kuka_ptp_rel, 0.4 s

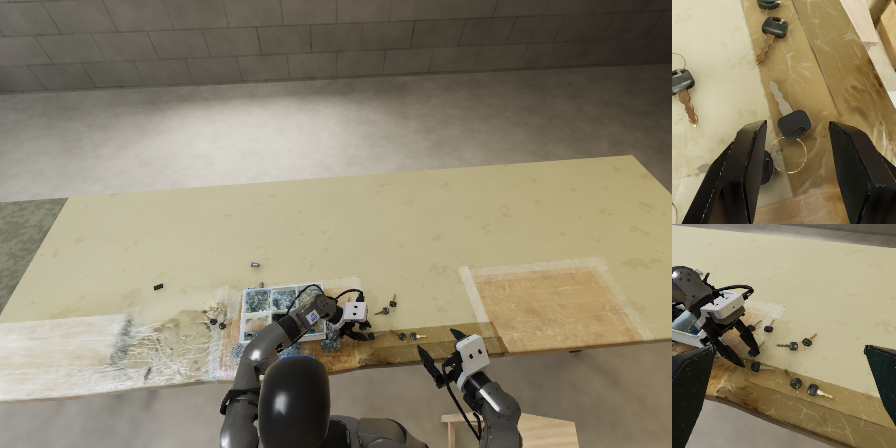R joints 38 -61 -109 -22 89 73 43, 164 -277 232, 88 37 -29, 37 -93 -5, 82. L joints -95 13 -74 42 -50 21 -55, 283 -149 28, -22 -75 -63, -96 27 1, 35. Camera -114 -61 963, 65 -2 -76, -7 -100 -3

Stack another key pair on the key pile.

L: PTP_REL {A1 0.99, A2 -2.41, A3 -0.32, A4 1.80, A5 0.57, A6 -0.69, A7 1.26}
L: GRIP(35.4)
